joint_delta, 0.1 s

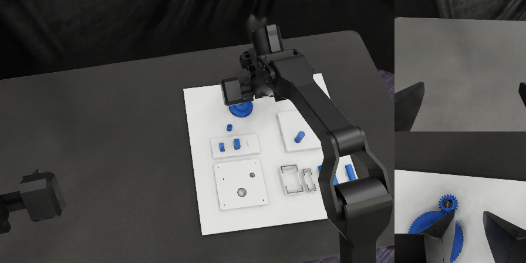R joints 1 135 113 -43 1 1, 559 -238 45, 43 0 -90, 0 -100 0, 26. L joints 0 71 74 -45 -1 0, 354 253 273, 74 2 -67, 1 -100 -2, 86. Camera 152 -6 757, 41 -8 -91, -22 -98 -1

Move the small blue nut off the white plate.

R401419395459497490499
